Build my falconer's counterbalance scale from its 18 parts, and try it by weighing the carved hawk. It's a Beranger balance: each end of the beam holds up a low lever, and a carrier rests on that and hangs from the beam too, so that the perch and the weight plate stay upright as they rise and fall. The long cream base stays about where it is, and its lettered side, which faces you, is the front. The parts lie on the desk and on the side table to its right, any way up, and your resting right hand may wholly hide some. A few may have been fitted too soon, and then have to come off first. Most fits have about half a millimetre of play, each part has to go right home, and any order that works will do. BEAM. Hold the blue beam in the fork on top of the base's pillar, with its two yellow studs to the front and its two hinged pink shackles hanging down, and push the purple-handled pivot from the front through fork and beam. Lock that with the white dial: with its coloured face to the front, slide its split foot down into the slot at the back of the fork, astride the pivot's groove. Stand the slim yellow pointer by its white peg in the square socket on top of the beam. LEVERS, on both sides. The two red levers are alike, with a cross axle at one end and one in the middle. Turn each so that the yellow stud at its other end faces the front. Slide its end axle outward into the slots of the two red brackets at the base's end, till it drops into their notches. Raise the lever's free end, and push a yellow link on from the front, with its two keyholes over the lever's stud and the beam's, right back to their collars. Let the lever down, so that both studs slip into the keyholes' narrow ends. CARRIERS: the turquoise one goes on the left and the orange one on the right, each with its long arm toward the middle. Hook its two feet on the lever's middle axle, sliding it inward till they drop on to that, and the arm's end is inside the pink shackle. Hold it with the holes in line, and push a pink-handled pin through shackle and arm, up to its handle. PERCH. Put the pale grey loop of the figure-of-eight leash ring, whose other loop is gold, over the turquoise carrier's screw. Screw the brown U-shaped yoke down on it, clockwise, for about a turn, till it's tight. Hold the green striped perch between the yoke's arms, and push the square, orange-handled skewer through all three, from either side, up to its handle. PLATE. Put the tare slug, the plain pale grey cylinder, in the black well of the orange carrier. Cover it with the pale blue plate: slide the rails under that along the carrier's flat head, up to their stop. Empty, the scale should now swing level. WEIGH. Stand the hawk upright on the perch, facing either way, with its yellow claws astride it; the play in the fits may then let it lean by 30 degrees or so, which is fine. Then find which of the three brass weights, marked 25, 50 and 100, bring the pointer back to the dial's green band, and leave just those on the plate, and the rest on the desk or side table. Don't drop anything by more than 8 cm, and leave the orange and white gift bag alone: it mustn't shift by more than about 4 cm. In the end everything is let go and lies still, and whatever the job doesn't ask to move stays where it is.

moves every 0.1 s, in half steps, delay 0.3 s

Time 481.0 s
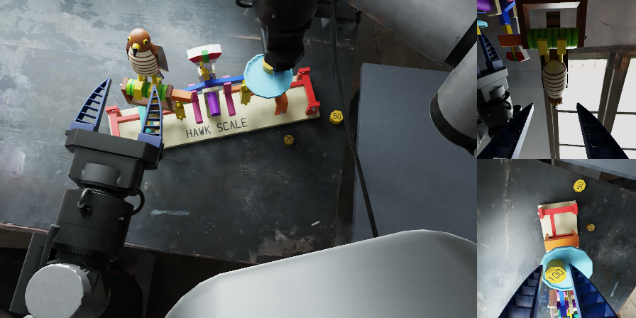C573 R515685350501600501511500401036e562607304 L464658327517501598402499517060e412651206

R497472501
R496488501
hold
hold
hold
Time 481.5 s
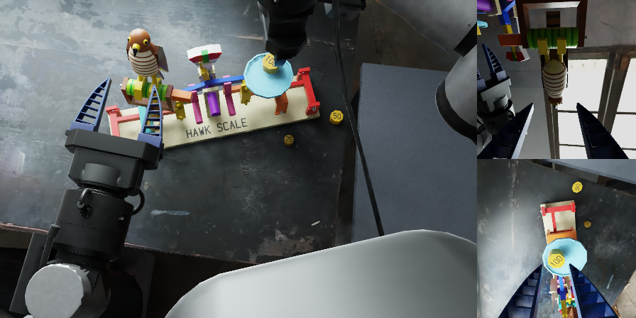C573 R515677350501600501511501401036e563604305 L464658327517501598402499517060e412651206

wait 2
R501500498e500500500
R502500494501506498500e508504501
R504500487503510499500e519508500
R506502481504514499500e532512498
R512500477508516501500e541514497
R512498475510518501500e546516494
R514494471512520502500e547516492
